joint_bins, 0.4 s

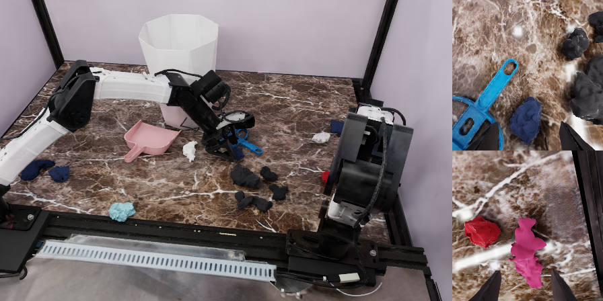R joints -13 60 32 -51 1 4, 170 -450 53, 17 -6 -98, -35 -94 0, 52. L joints -56 149 127 -38 19 29, 293 -143 30, -2 -59 -81, -100 2 1, 62. Camera -486 -221 767, 72 9 -69, 12 -99 0

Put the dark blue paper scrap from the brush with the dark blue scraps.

128 126 139 115 128 128 141 128 133 130 131 128 128 165
